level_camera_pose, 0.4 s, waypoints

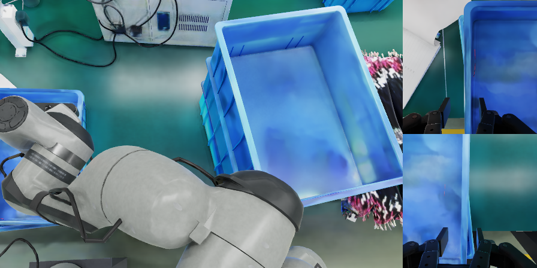R -282 916 191, 0 100 0, 100 0 2, 44. L -553 918 256, 0 100 1, 100 0 2, 44. Camera 1167, 9 96 28, 100 -9 0
R429729298500600500600500502044 L362730314500600501600500502044

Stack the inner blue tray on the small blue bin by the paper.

R430730298500600500600500502044 L362731314499600500600501502044
